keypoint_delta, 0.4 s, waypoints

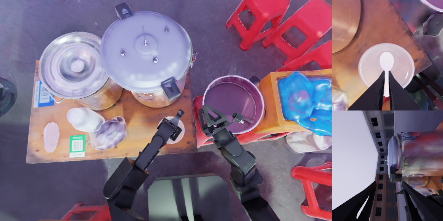R 130 680 164, -53 -4 85, -8 100 -1, 58. L 18 978 137, 13 98 17, 81 -1 -59, 8. Camera 1068, -1 97 23, 100 1 0

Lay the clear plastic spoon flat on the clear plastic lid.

R500500500 L496491498495498509508498499
